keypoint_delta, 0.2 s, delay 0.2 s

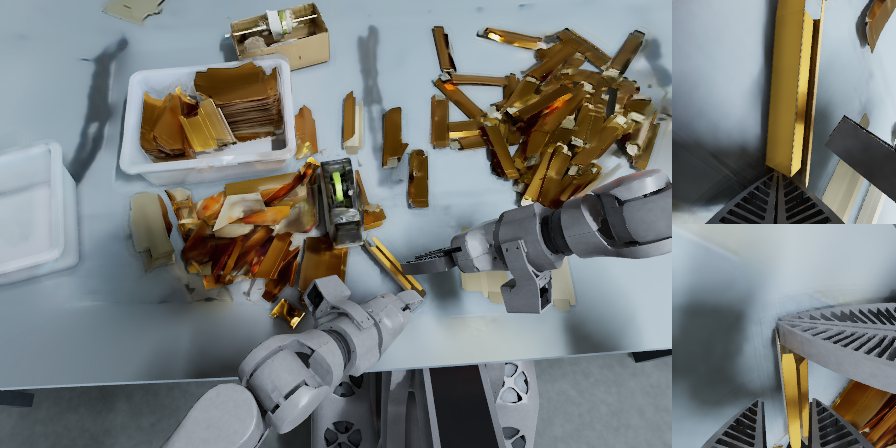R 126 696 249, -59 80 13, -73 -46 -50, 31. L 127 732 198, 58 68 45, 48 -73 49, 0. Camera 748, -1 91 42, 100 1 0

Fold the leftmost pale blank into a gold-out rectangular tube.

R470485484545506536528525531 L498504501500501500500501500
